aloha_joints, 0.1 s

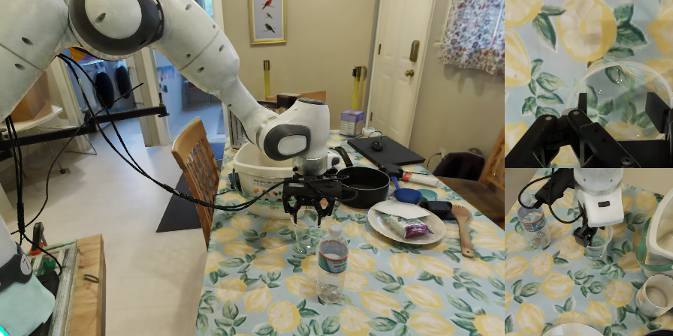R joints 12 48 -9 -95 11 142 -56, 672 43 95, -1 0 -100, -82 57 1, 57. Camera 286 -528 600, 34 84 -43, 91 -40 -6
[0.211, 0.840, -0.166, -1.652, 0.196, 2.478, -0.977, 0.67]

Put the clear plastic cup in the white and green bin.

[0.205, 0.852, -0.159, -1.651, 0.198, 2.493, -0.988, 0.68]
